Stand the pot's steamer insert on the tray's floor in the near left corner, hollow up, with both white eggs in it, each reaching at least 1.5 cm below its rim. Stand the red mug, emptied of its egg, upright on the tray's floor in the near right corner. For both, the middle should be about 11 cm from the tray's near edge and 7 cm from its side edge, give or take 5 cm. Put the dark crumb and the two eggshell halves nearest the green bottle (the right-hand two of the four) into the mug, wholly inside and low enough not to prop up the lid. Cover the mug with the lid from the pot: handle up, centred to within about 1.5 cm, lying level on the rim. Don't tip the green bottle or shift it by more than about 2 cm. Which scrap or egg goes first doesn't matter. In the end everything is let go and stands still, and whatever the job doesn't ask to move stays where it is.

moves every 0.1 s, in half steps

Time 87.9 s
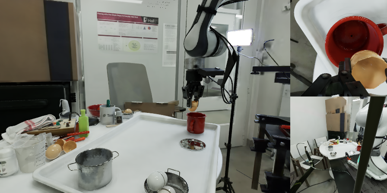C510 R556549447501600500419501441044e595396382

R534494488500506500490
R518490485
R514488485
R514488487
R514488487
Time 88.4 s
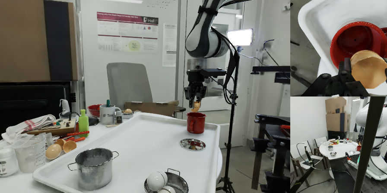C510 R558549446502600499419501442044e596396382

R512488490
R511488494
R508490497
R506494501
R502498502
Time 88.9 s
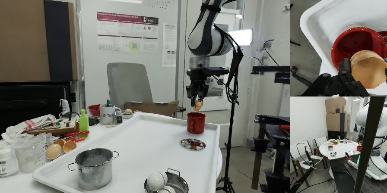C510 R560547445501600500418501443044e597394380

hold
R498504502
R498504502
R498504502
R498504502
R498504502
R498504502
R498504502
R498504502
R498504502
R498504502
R498504502
R498504502
R496502503
R496500503
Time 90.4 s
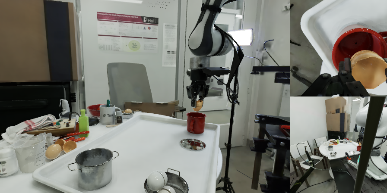C510 R560548445501600500418501443044e597394380

R496500503
hold
hold
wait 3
R500518502
R499536504
